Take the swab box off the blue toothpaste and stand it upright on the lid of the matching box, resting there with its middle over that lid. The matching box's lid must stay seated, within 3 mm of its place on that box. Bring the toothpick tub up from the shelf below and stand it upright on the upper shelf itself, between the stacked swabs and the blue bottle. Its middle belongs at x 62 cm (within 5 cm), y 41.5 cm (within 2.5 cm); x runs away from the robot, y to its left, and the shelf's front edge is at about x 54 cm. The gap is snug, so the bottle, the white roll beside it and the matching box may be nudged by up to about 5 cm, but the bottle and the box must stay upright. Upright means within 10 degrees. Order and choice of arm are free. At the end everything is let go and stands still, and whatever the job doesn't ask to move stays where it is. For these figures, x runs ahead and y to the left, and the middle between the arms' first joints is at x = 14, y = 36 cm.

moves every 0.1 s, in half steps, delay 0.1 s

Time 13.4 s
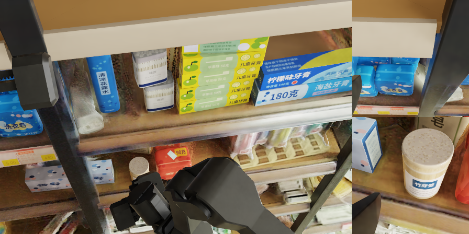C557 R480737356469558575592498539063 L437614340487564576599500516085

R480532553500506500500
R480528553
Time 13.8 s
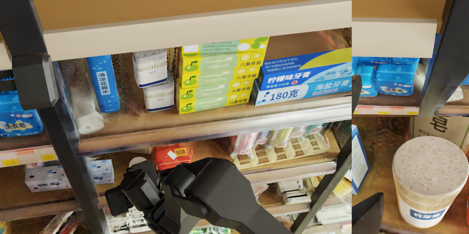C557 R477743366472558576593498535059 L437614340487564576599500516085

R493508519
R495502508
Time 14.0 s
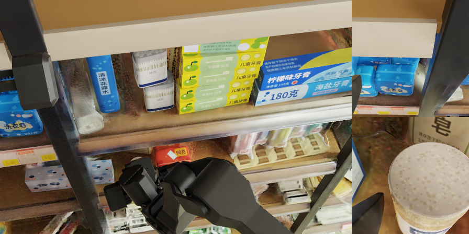C557 R476745369473558577594498535059 L437614340487564576599500516085

hold
hold
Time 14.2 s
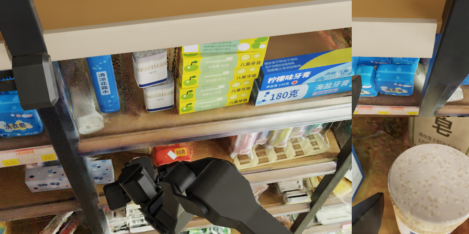C557 R476746369473559576594497535059 L437614340487564576599500516085

R500498502
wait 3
R500498502502500500477
R500498502502500500477
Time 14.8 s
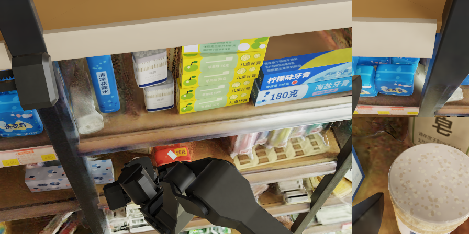C557 R476746369473558577594498535053 L437614340487564576599500516085

R500500500500500500491
R500500500500500500493
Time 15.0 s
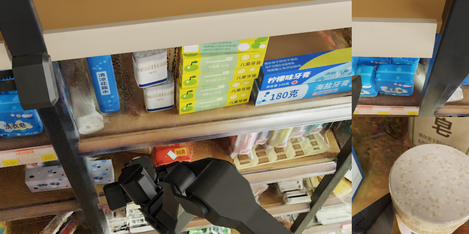C557 R476746369473558577594497535044 L437614340487564576599500516085

R500500500500500500493
R500500500500500500493
R503486488
R508474477500498500490
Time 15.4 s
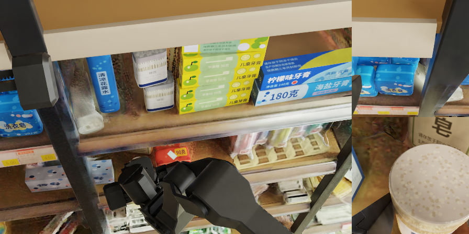C557 R476745369473558577594497535044 L437614340487564576599500516085

R520474451500494500490
R525478430500490502490
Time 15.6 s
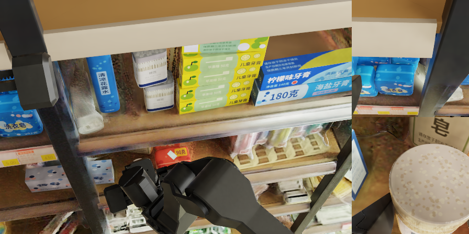C557 R477743366472558576593497536043 L437614340487564576599500516085

R531468412500486500504
R533454410500486500500
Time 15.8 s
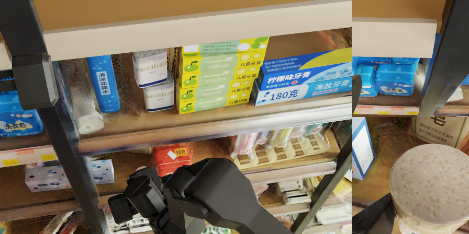C557 R480740358469558575592497539043 L437614340487564576599500516085

R525420438500492500500
R517396461
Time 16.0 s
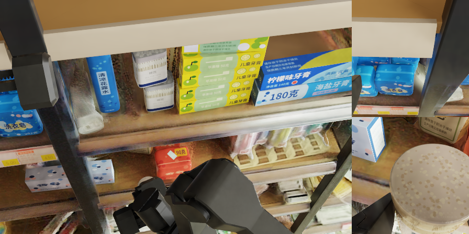C557 R483734350466558574590497544043 L437614340487564576599500516085

R505376486
R504376496
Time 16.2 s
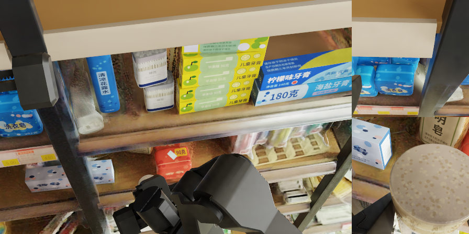C557 R483723347465558574590497544043 L437614340487564576599500516085

R500372502
R502372502
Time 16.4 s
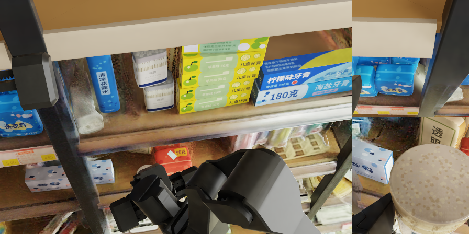C557 R483710347465558574590497544043 L437614340487564576599500516085

R502374502
R502374502
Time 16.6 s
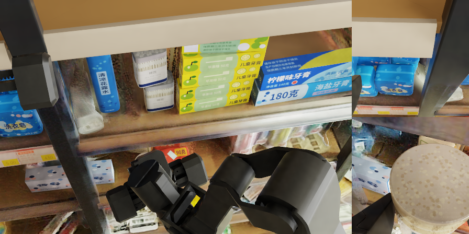C557 R483697348465558574590498544043 L437614340487564576599500516085

R502388502
R500402502502502500500
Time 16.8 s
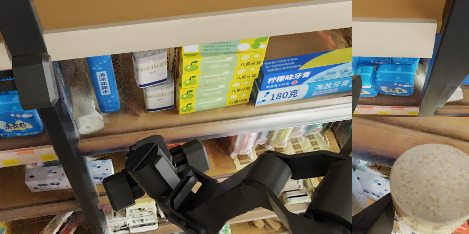C557 R483685348466558574590498544043 L437614340487564576599500516085

R498430502
R500452502
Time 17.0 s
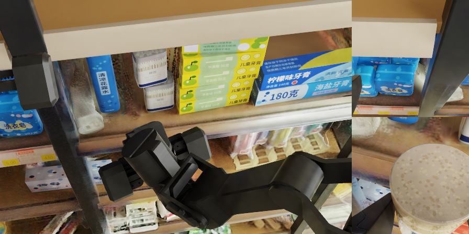C557 R483676348466558574590497543043 L437614340487564576599500516085

R500478500
R500492502
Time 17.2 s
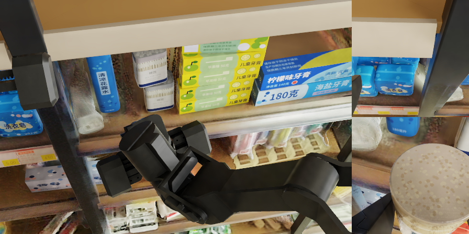C557 R483672348466558574590497543043 L437614340487564576599500516085

hold
hold
